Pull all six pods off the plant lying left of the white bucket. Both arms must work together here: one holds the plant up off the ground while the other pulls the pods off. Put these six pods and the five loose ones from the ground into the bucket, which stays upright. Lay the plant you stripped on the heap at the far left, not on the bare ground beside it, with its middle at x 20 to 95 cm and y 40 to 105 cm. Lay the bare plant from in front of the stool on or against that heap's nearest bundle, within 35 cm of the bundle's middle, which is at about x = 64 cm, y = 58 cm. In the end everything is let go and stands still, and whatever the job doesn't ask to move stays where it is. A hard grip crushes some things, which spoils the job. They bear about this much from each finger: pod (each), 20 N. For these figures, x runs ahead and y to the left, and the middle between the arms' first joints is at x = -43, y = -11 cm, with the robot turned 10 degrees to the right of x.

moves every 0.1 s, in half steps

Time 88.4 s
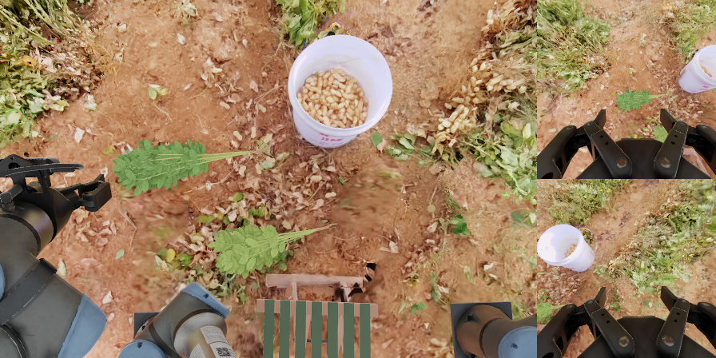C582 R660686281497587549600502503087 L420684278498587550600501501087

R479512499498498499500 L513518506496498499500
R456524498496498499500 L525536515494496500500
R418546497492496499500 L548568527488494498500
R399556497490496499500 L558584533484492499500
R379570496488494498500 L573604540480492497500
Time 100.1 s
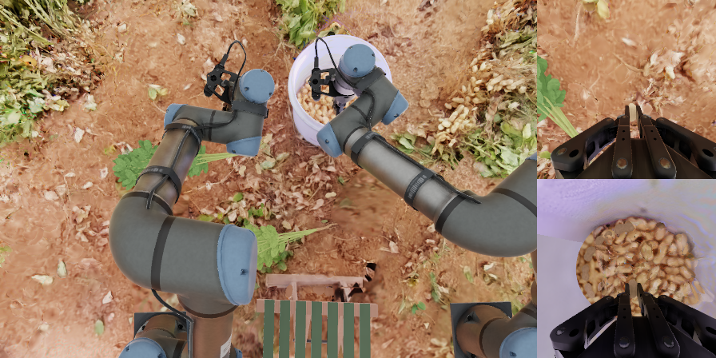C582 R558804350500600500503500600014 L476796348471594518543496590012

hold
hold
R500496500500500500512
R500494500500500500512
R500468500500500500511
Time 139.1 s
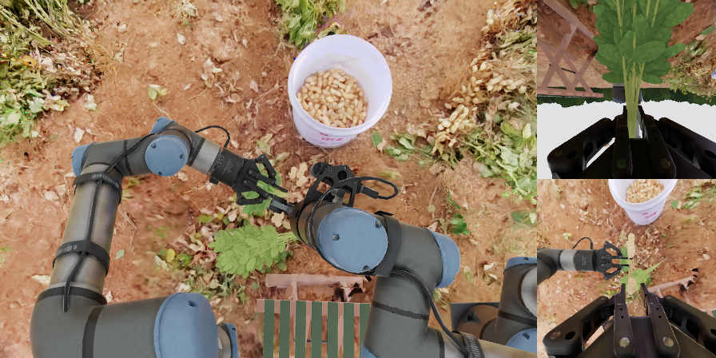C582 R516706264484597519589523461026 L514745275587526458544500590019

R491550507
R492546506
R496528505
R499514502
R500502500498500499487
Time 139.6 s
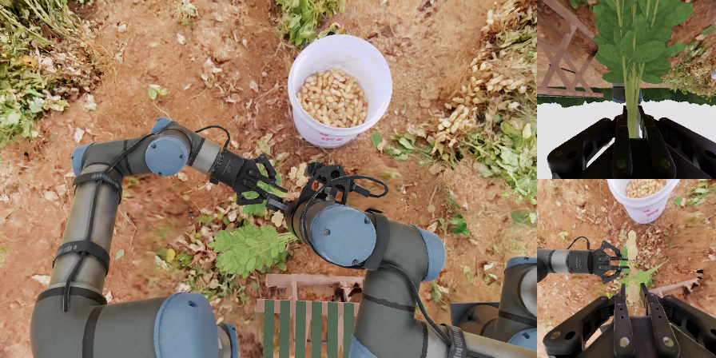C582 R515713265484597519589522461026 L514745275587526458544500590019

R501502498498500499487
R501502498500500500488
hold
hold
hold
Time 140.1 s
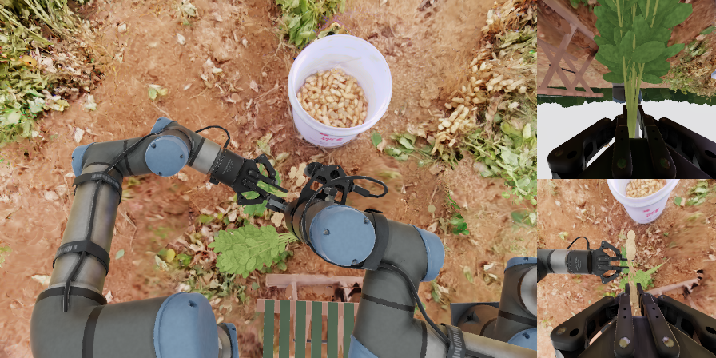C582 R515714265484597519589522461013 L514745275587526458544500590019

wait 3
R500478487
R502458477
R523434495497500497500
R546430520494500494500
R567448570490500492500
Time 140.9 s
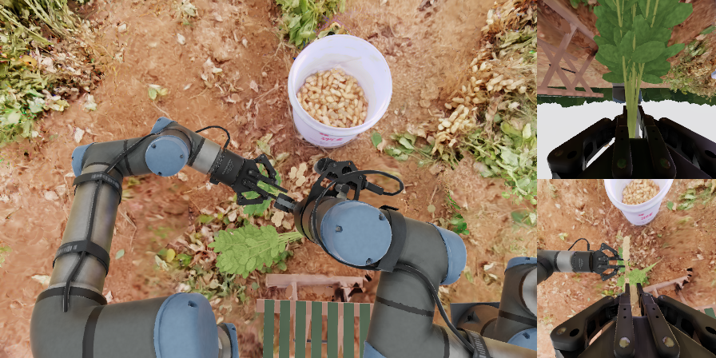C582 R519704264486598516590520461013 L514745275587526458544500590019

R574472599488500492500
R566518628490500492500
R552548632493500491500
R540572635494500494500
R536572633494500494500
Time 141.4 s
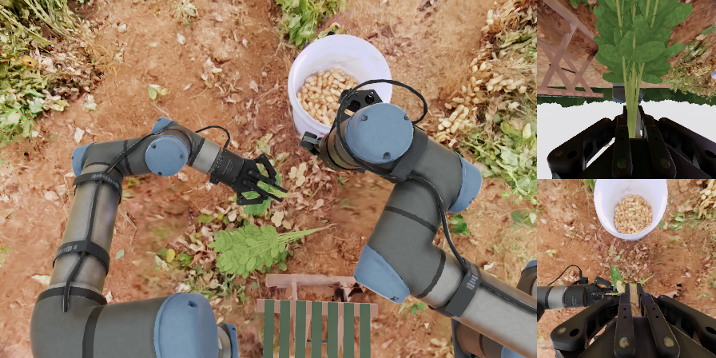C582 R534709293492599509591511460013 L514745275587526458544500590019

R537574631494500494500
R537574631494500494500
R537576631493500495500
R537576631493500495500
R537580631494500494500
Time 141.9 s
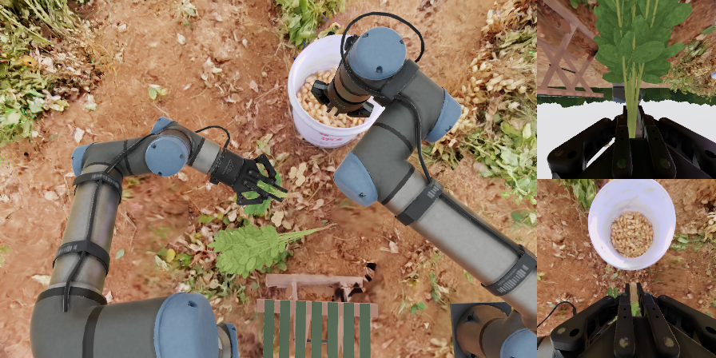C582 R542725323496600504591505459013 L514745275587526458544500590019

R536582629494500494500
R533600613494500494500
R531614600494500494500
R522636571
R515646554
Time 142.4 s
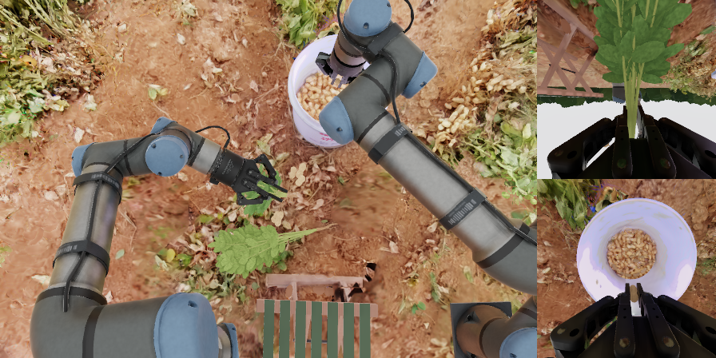C582 R549750346501600500591499459013 L514745275587526458544500590019

R509656524
R507658511
R504658501
R504658501
R504648501
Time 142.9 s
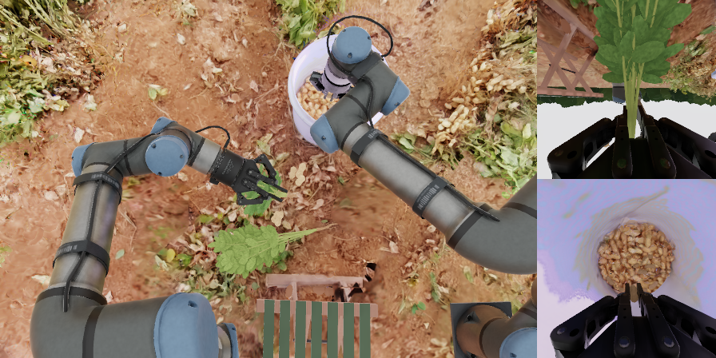C582 R549785348501600500591499459013 L514745275587526458544500590019

R504638499
R504606499
R504582499
R504542501
R504522499
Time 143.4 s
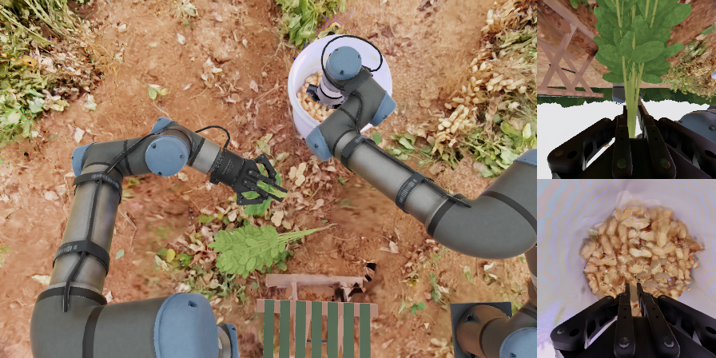C582 R549803348501600500591499459013 L514745275587526458544500590019

R504506499
R504506501
R502504501
R502504501
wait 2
R502500501500500500513
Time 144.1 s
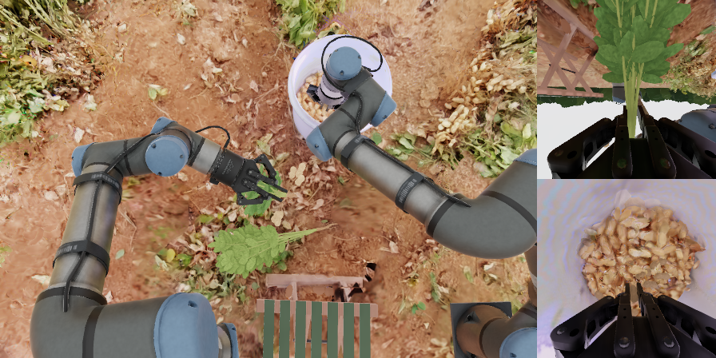C582 R550804348501600500591499459013 L514745275587526458544500590019

R502496501500500500513
R500468500500500500512
R500440500
R497392501
R497368503
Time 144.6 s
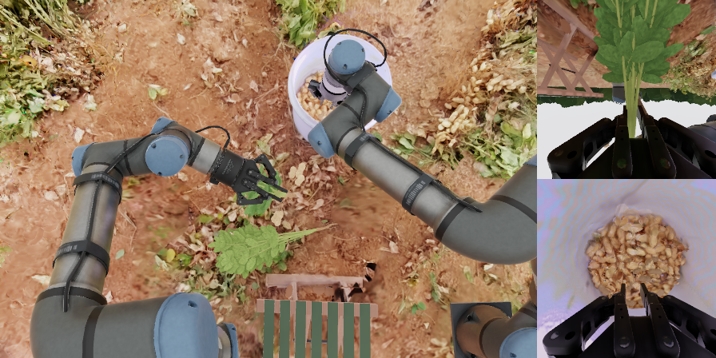C582 R550796347501600499591498459026 L514745275587526458544500590019

R497344503
R499338502
R499334497
R498334495
R487340476
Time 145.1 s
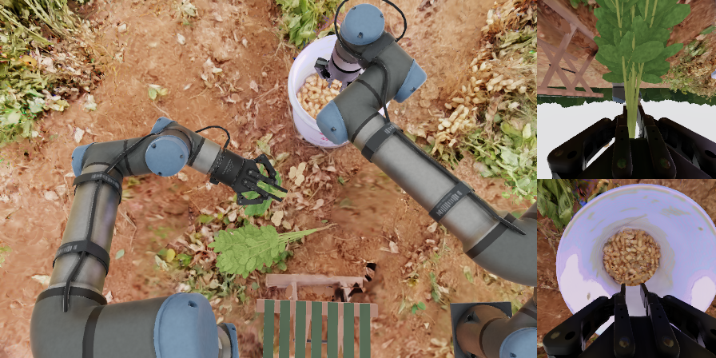C582 R550761347501600499591498459026 L514745275587526458544500590019

R479342457501500504500
R467362423501500509500
R461374404500498513500
R452398382500498513500
R448408374500498513500
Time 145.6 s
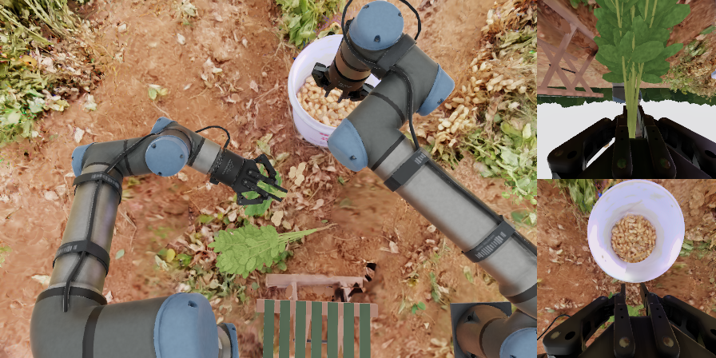C582 R542729328494600499591505460026 L514745275587526458544500590019

R446418367502498513500
R448418368502498513500
R448420368502498513500
R448418368500498513500
R449422372500498513500
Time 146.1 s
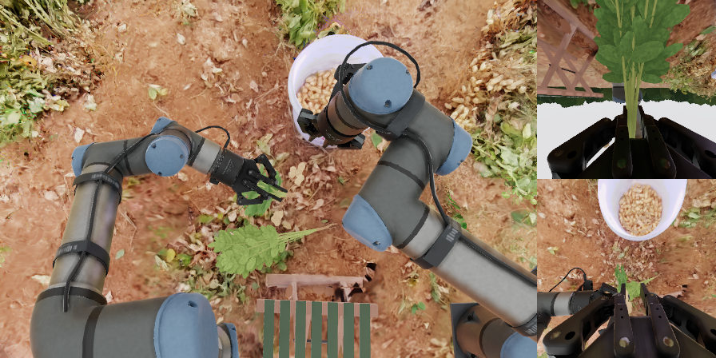C582 R530711298484599500591514461026 L514745275587526458544500590019

R453426378501498511500
R462446402501500509500
R470458426500500506500
R485480463
R493488483
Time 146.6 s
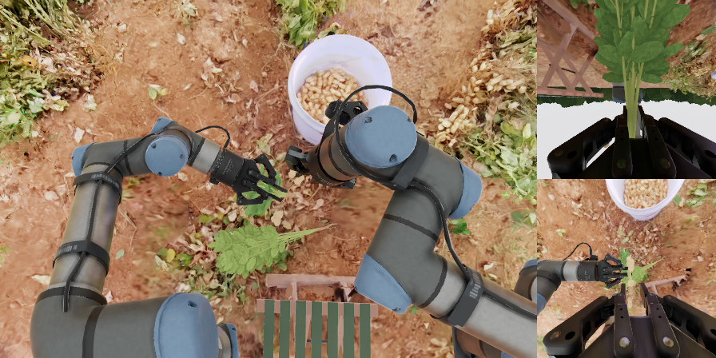C582 R523702280480598499591519462026 L514745275587526458544500590019

R501494498
R501494498
R501494498
R501494498
R501496498
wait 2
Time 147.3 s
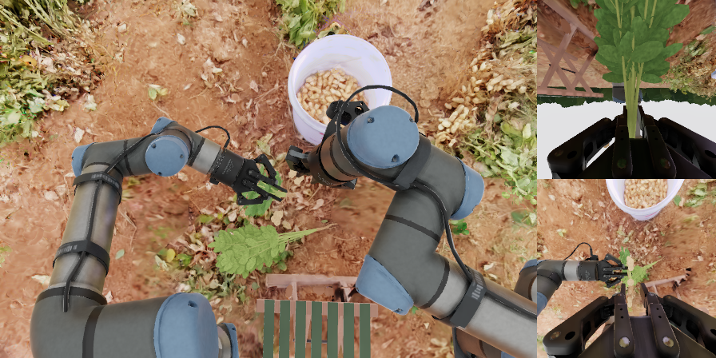C582 R523701280479598499590519462026 L514745275587526458544500590019

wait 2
R492516497500498500500
R486532497501496498500
R484546497
R487550500
R490548499
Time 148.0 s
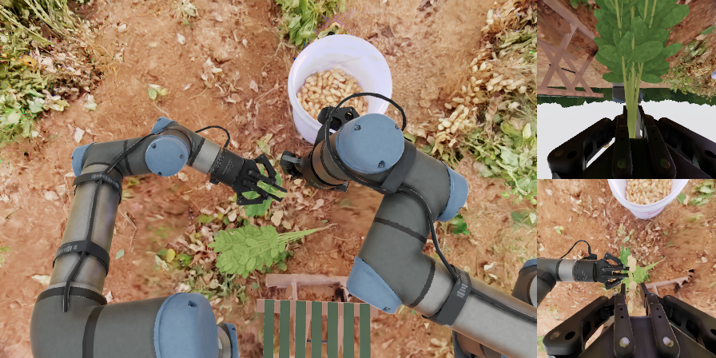C582 R521708279480598499591519463026 L514745275587526458544500590019

R491546501
R496530501
R497516501
R500504500500500500487
R500504500500500500487
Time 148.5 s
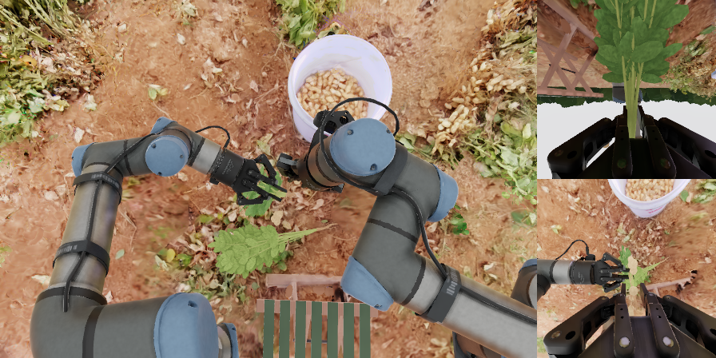C582 R520712279480598499591519463019 L514745275587526458544500590019

R500504500500500500488
hold
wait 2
R510484514
R519466526
R535484559501500496500
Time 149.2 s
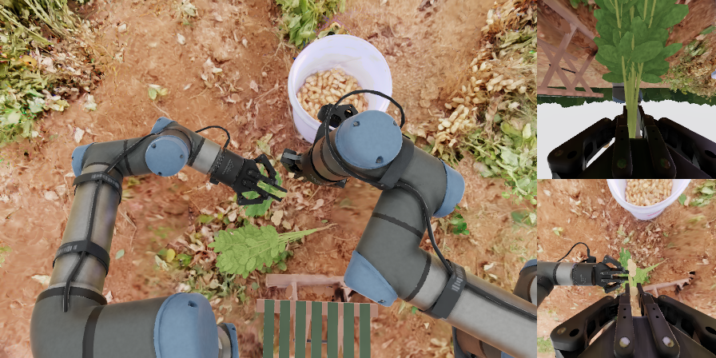C582 R522709282480598499591519463013 L514745275587526458544500590019

R541520578501500492500
R553556609500500487500
R557566621500500487500
R563574630500500487500
R564574628500500487500
